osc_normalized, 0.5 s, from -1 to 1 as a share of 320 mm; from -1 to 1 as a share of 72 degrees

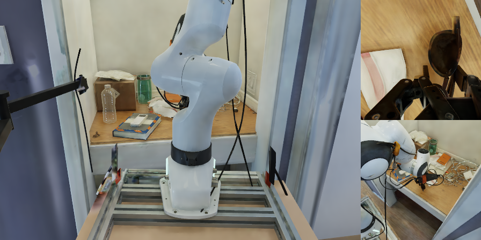R 488 13 53, -3 0 -100, -93 37 3, 42. Camera -694 19 506, 93 2 -36, 2 -100 0

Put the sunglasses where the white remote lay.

[-0.007, 0.003, -0.104, 0.003, 0.002, 0.016, 0.96]
